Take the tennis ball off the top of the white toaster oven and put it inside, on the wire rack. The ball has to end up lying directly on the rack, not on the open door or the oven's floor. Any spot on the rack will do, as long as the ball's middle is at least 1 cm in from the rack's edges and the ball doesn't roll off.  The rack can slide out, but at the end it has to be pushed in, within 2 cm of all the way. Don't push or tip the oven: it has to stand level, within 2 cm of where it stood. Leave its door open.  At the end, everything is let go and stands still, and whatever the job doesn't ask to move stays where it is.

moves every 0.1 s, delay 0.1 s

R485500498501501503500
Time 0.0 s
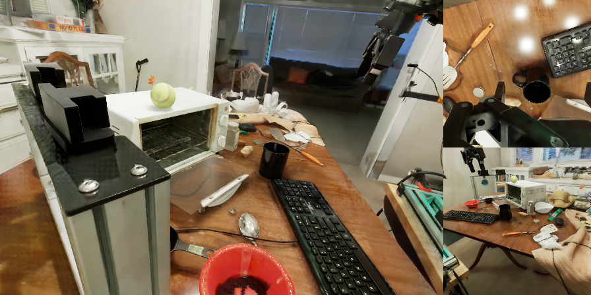C526 R590515393492598516468512406088e696433319

R470501497502502505500
R466501496502502506500
R459503495502503507500
R453503495502504508500
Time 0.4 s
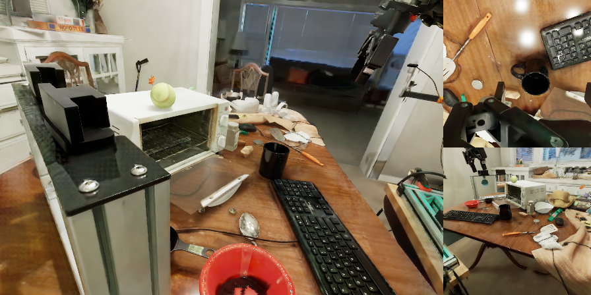C526 R584515393488598518467513407088e695432320

R448502495502505509500
R460501496501504507500
R459500497501504507500
R455498498501505508500
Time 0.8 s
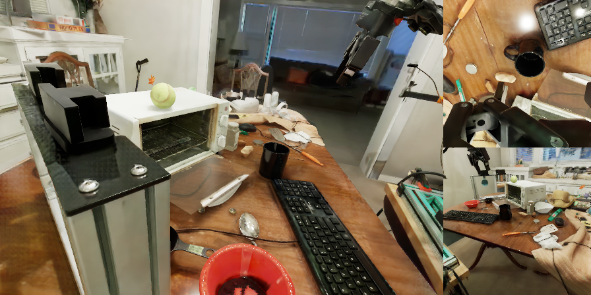C526 R572517391480596521464513408088e688428323

R448498497501505509500
R459498497500504507500
R457500497500504507500
R453499497501504507500
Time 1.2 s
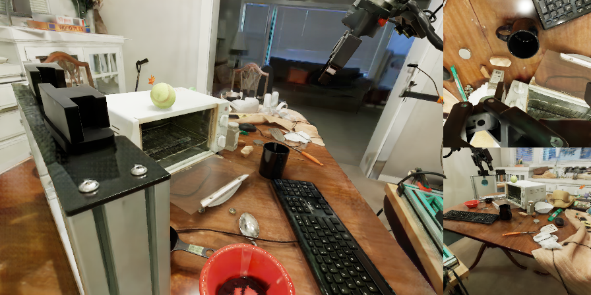C526 R561517389474594524460512409088e682425325

R447499496502504509500
R458499497501504506500
R457500499501504507500
R455499501502504507500
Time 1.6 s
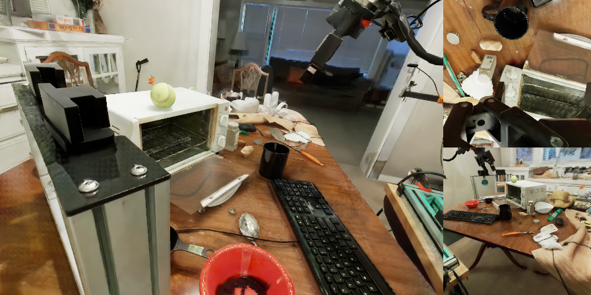C526 R549517387468591526457510410088e674423328

R449499502503505509500
R460499504503504506500
R458500504503504506500
R455500504503504507500
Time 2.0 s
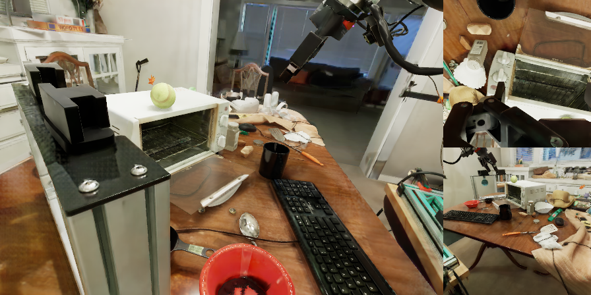C526 R538517385463588528454508412088e665421330

R449499503504505509500
R457500503503504507500
R455500503502504507500
R452499503502504508500
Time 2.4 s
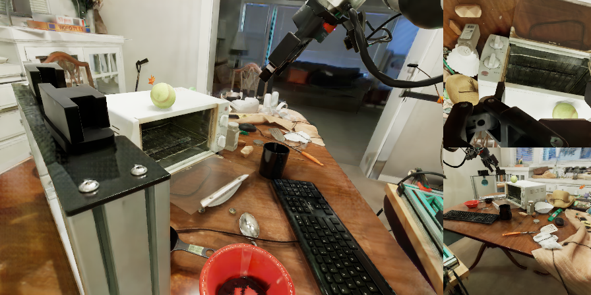C526 R526518384458585532451508413088e656421332

R447498502503504510500
R458499502502503508500
R456500502501503508500
R453499502502503508500
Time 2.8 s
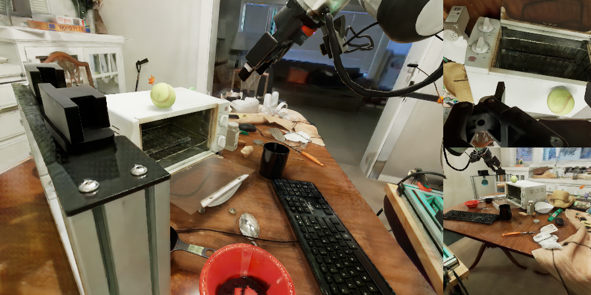C526 R515518383453581536448507415088e647421335

R446498501502504510500
R456498501501503508500
R454499501500503508500
R454498502501503508500
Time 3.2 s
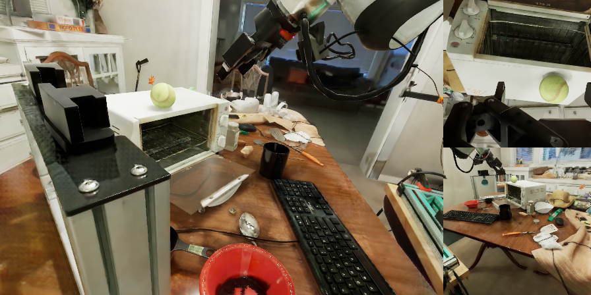C526 R505519381448576539446505416088e640423340

R454498502502504508500
R458498503502504507500
R462498503502504506500
R467498503502504505500
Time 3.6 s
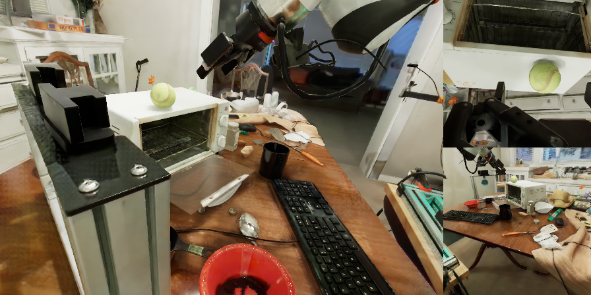C526 R493519381443572540444502417088e632425347

R472497502502503505500
R477497502502503504500
R480496503502503503500
R483496504502503503500
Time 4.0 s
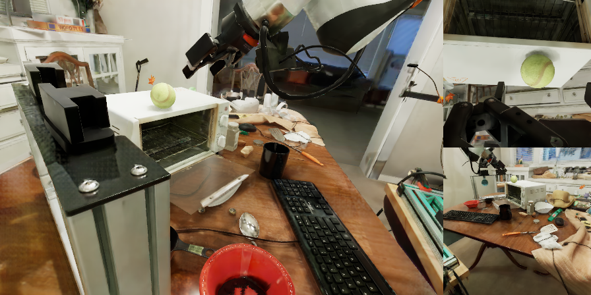C526 R487520380442570541442500418088e628427350

R483496503502502503500
R484496503502502503500
R486497504502502502500
R489497504502502502500
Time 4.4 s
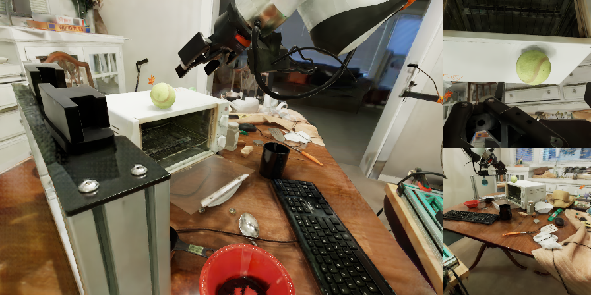C526 R484519379440569542442500418088e626428351

R492496504502502502500
R494496505502502501500
R495496505502502501500
R495496505
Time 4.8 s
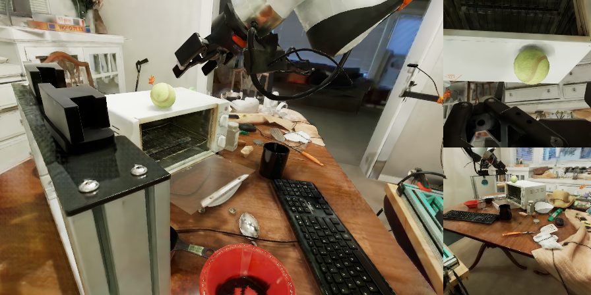C526 R483519379440568542442500419088e625429352

R496496503
R497498502
R498499501
R500500501
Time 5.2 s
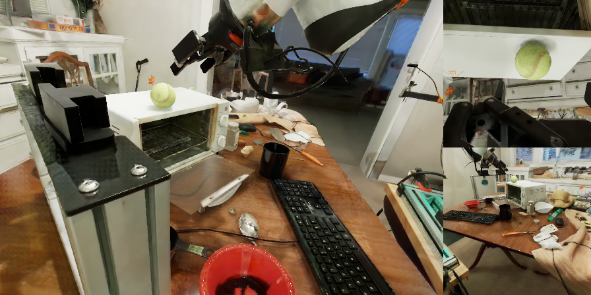C526 R482518380440567544441500419088e625429352

hold
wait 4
R494508505
R487516510
R478526517
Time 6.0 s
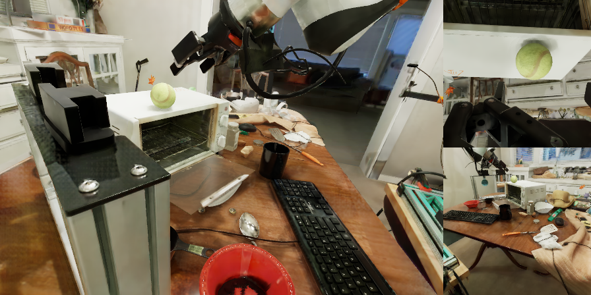C526 R482519381440567545441501419088e624430353

R471532521
R469533520
R469531519
R471527516
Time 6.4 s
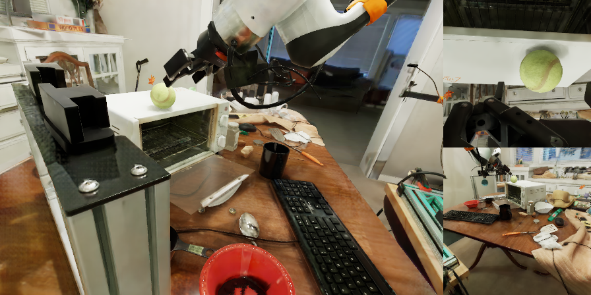C526 R476527387441567545441501420088e617435358

R474521514
R477516511
R481512509
R484509508
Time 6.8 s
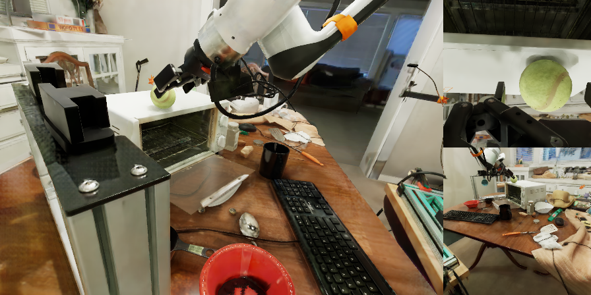C526 R469535391441567544441501419088e610441363

R487507506
R489506506
R490505505
R490505505
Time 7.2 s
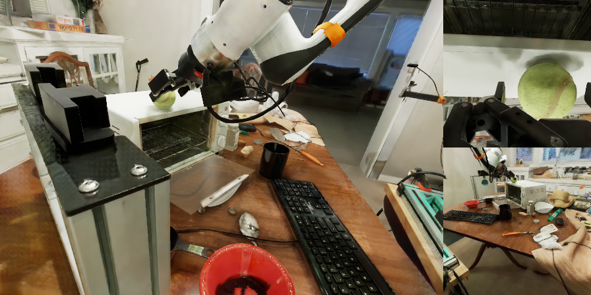C526 R467538393441567544441500419088e607444365

R491505505
R493504504
R495502503
R496500502
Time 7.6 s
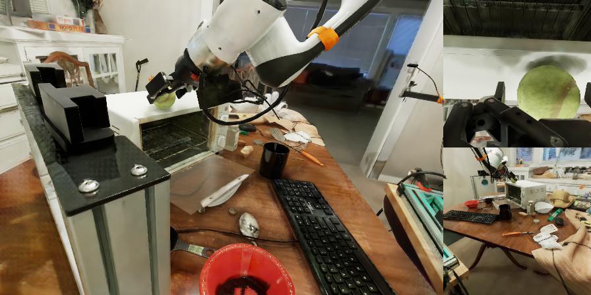C526 R465539394441567544441500420088e606446366

R497499501
R498498501500500500460
R499499501500500500460
R499500501500500500460
